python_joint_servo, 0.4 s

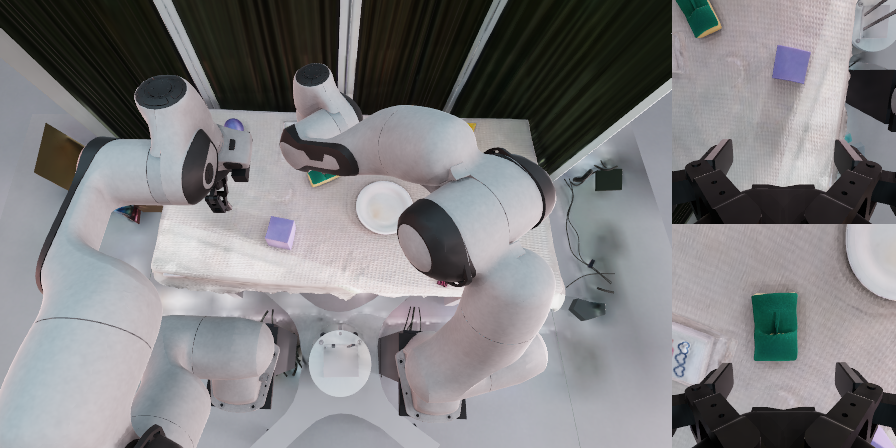R joints 16 23 17 -112 -8 134 55, 519 78 138, -1 0 -100, -89 -46 1, 85. L joints 1 -42 1 -153 0 112 45, 332 257 317, 2 -2 -100, -100 -3 -2, 85. Camera -1 10 1060, 33 1 -94, 5 -100 1
right.servo_j([0.282, 0.402, 0.293, -1.959, -0.146, 2.332, 0.964])
right.gripper.move(0.085)
left.servo_j([0.009, -0.726, 0.020, -2.672, -0.002, 1.963, 0.779])
left.gripper.move(0.085)

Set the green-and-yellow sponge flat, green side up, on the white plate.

right.servo_j([0.302, 0.458, 0.282, -1.919, -0.179, 2.348, 0.983])
